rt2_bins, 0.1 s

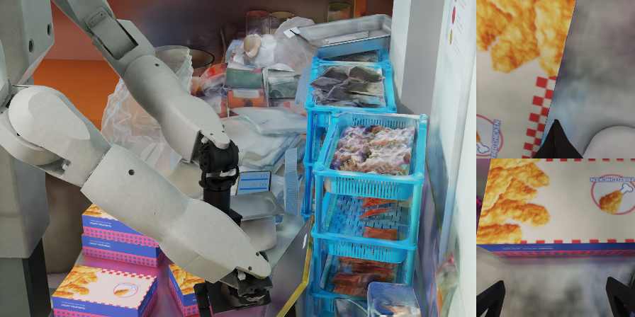R 553 -288 53, -30 62 -72, 90 43 -1, 90. L 514 -126 63, -4 -13 -99, -61 78 -8, 0. Camera 685 -1462 938, -8 89 -44, 100 9 0

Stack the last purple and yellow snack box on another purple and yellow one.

0 128 130 126 129 128 128 0 128 123 127 128 128 128 255
